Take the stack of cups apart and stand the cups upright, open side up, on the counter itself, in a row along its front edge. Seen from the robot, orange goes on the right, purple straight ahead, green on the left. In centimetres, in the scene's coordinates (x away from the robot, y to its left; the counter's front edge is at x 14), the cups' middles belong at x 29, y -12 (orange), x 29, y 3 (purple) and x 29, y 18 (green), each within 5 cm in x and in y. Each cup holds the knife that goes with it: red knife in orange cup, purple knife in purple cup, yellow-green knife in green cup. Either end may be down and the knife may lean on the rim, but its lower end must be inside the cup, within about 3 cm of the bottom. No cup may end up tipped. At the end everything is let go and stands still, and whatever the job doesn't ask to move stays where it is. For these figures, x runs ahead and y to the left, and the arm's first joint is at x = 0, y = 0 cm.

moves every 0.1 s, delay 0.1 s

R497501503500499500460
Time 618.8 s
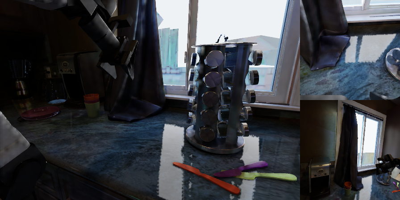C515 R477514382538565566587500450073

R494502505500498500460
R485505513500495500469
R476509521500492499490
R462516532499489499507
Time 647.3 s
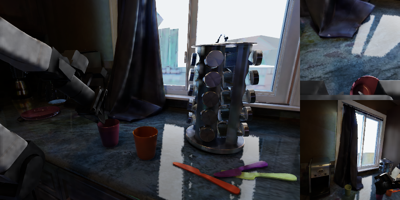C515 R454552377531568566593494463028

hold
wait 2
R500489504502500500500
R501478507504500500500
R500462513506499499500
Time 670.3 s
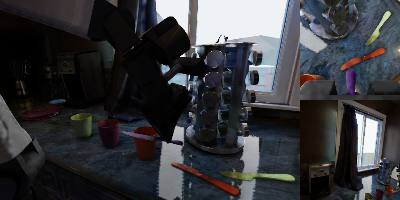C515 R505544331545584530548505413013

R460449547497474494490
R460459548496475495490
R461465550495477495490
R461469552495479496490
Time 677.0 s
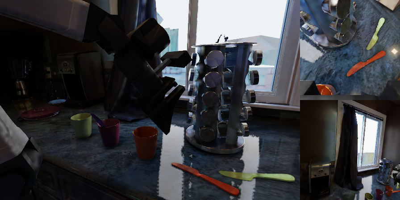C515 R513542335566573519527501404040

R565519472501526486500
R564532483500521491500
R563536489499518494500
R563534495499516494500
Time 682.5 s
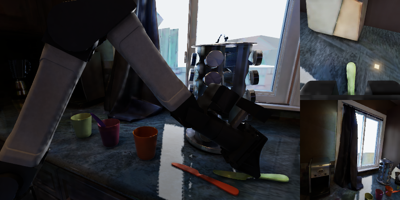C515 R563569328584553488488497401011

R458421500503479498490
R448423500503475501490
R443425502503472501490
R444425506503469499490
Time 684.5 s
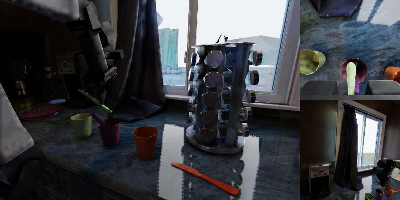C515 R455533369506595531596502473011

R442482527496479498490
R447483524498481498490
R462483518501486498490
R473483516503491498490
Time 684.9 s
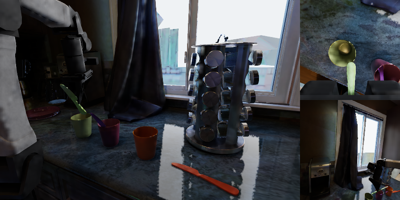C515 R435534375497599515600503501011

R487482514506496498490
R495481513509499498490
R500480511510501498490
R500480510510502498490
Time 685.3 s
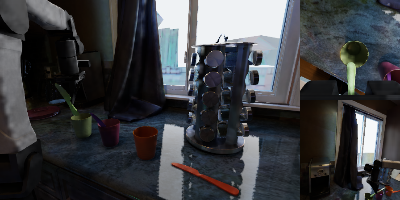C515 R430534376497599511600503507011

R500480510510502498490
R500480511510501498490
R500483508508501499490
R500487505506501499490
R500490502505501500490
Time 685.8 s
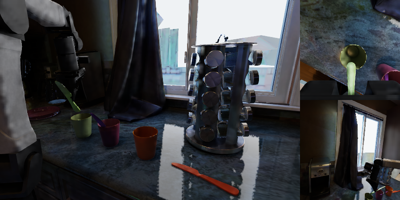C515 R430531378498599516600501506011

R500493501504500500490
R500496501
hold
hold
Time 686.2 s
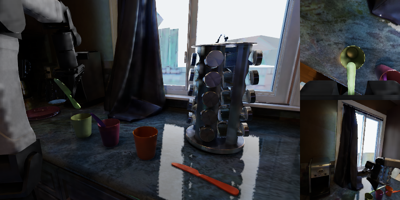C515 R430529378499598520600500506011

hold
R500507503497500500490
R500513505494500500490
R501526510488500500490
R501538513483501499490
R502547513479501499490
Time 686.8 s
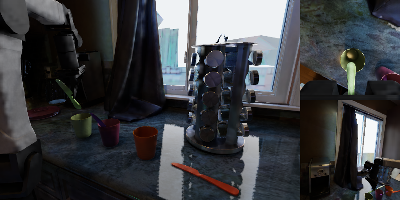C515 R430532381499599516600500506011

R503546512479501499490
R503539510484501500490
R503533507488501500490
R502527503491501500490
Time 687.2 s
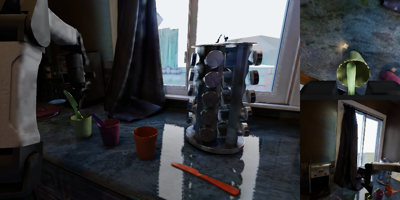C515 R429544385500600498600500506011

R502526503492501500490
R502526502494501500490
R502526501494501500490
R503521498494501500490
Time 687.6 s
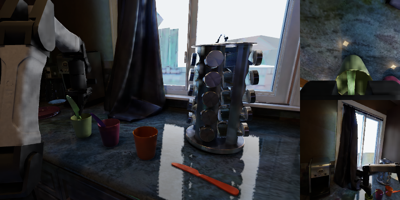C515 R429549388500600495600500506011

R503519494493501500490
R503517493493501500514
R503516492493501500513
R503516492493501500512
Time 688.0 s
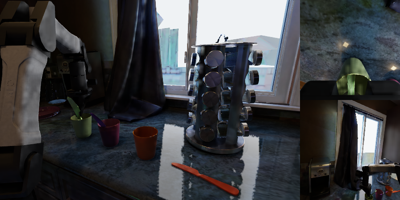C515 R429550388500600496600500506019

R503516492493501500500
R503515492493501500500
R502510495495501500500
R501504497
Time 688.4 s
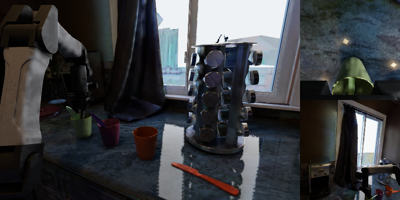C515 R430554387500600491600500505023

hold
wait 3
R500490503503500501500
R499482507506500501500
R500467510510500501500
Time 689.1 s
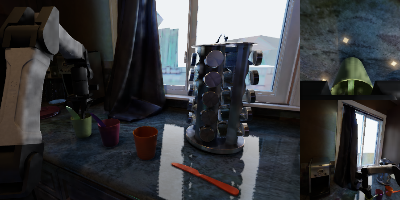C515 R430554386500599489600500505023

R501453514515500501500
R513447507520505500500
R524445497522510500500
R545457482525518498500
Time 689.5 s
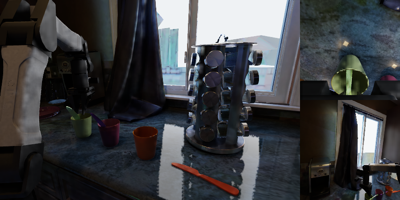C515 R432546387500600498600500502023

R559473473526523497500
R565485463524528495500
R566488460522531494500
R561489459520533492516
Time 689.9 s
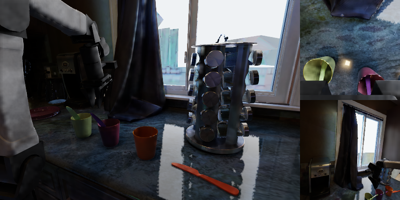C515 R453539379506597525596501473023

R558491460517535490516
R554493460514537489508
R552494460512539489500
R551495460510540489500
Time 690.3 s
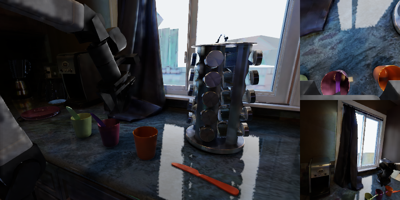C515 R475539364531588535575500433040

R550495460509541488500
R549496459507542487500
R549496458506542487500
R549499459504543486500
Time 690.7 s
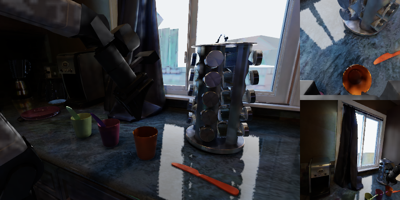C515 R490540354552582525544500410040

R549501460503544486500
R548510463501544486500
R549519465499545487500
R547529468497545489500
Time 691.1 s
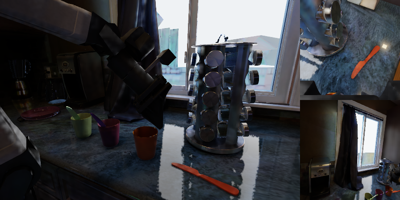C515 R507543343569573500501500400040

R547533470496546488500
R544533477496543487500
R545526486497540485500
R541511495499531484500
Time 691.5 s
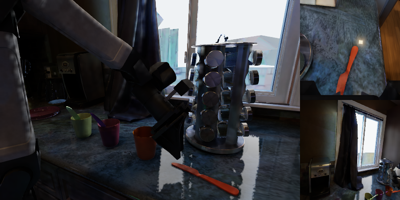C515 R519560334564568464458491410040

R535501498501524484500
R524492499502515487500
R517488501502509490500
R512487503501504493500
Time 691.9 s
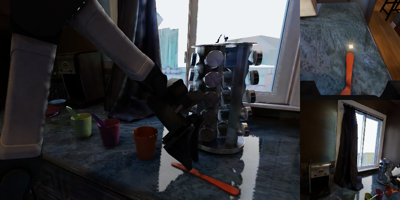C515 R526565333560561448438494421040

R511488504501502494500
R510490504501501495500
R509490505501501496500
R508492504501501497500
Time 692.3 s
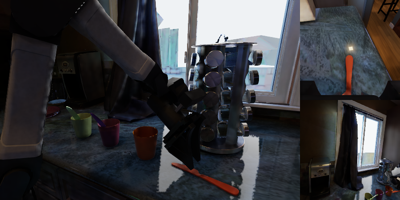C515 R528564333561559447436496423040

R505495503
hold
hold
hold
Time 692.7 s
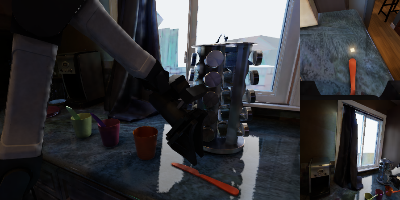C515 R529562333561558447436498424040

hold
hold
R503504497500500499500
R506509493499499499500
R507515488498499499500
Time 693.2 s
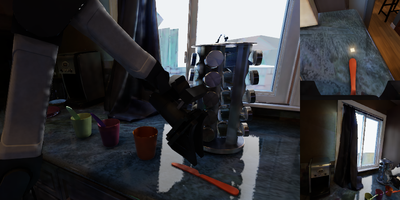C515 R531562334562558448435500424040

R501523481495499502500
R494527481494499505500
R491527485494499506500
R491523489495499505500
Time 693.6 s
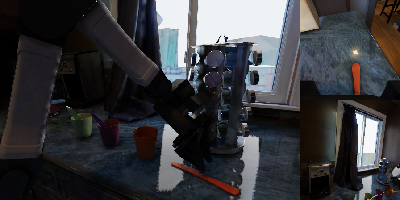C515 R534566332564556447435503424040

R492521491496499504500
R491517491497499504500
R491513491497499504500
R491509492497499503500
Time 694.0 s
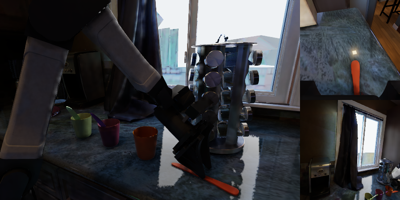C515 R534570331564555447435502424040

R492509493497499503500
R492509493497499503500
R492508493497499503500
R493506494498500503500
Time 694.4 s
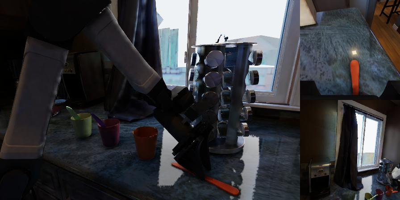C515 R534571330564555447436501423040

R494505495498500503500
R495505496
R495505496
R495505497
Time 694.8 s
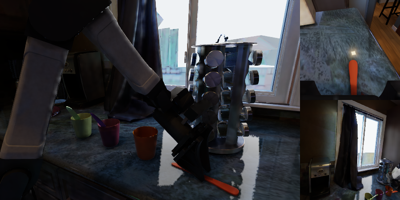C515 R534571330564555446436500423040

R495505497
R496504497
R496504497
R496504498
R497504498
R497504498
R497504498
R497504498
R497504498
R497504498
R497504498
R497504498
R497504498
R497504498500500502460
R497504498500500502460
R497504499500499502474
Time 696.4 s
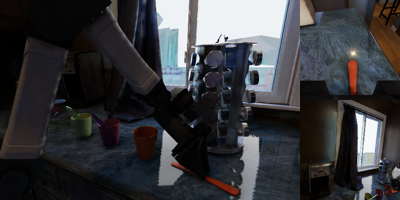C515 R533571330564554446435500424018

R498504500501499502490
R498504500501499502490
R497504500501499502490
R500494501501499500490
R502484503501499498490
R502472503500499497490
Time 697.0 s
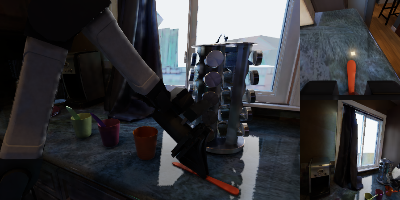C515 R533571329563554445435498424010

R505461506501499495490
R506451509502496493490
R509440513505494490490
R502428519507486492490
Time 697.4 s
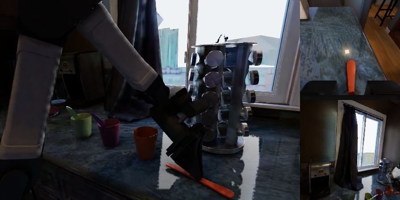C515 R528566326561556444437490423010

R491425522509479495490
R479423525510470501490
R469424528510463506490
R469434532511459509490
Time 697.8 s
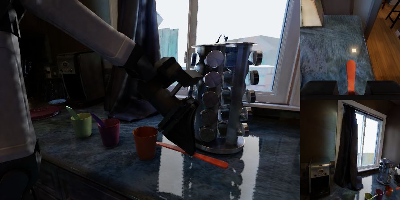C515 R521550327567561458452492412010

R472443535512457511490
R478450538511456512490
R481452537512456512490
R483454536510457511490
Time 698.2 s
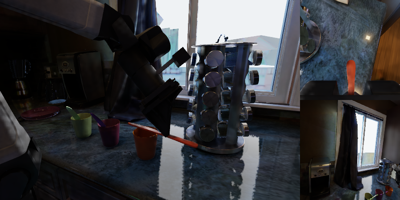C515 R507541331558580487492490401010

R483457534509458511490
R484461534506458511490
R485468531503459512490
R486474530500459512490
